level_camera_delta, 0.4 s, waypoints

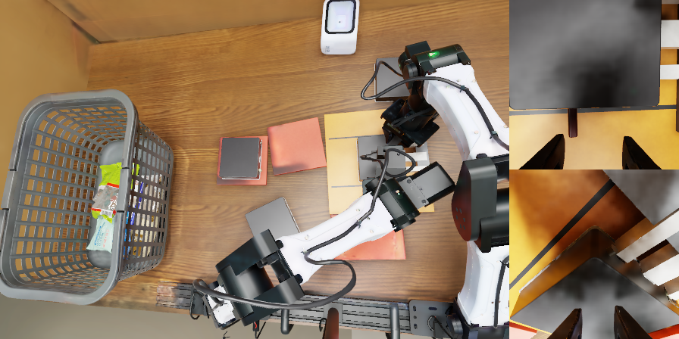R 132 799 227, -24 94 -25, 70 -1 -72, 21. L 106 799 123, 6 94 34, 100 -5 -3, 35. Camera 858, -24 95 22, 97 24 0

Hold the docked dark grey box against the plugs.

R500500500500500500499 L487503505504498505499
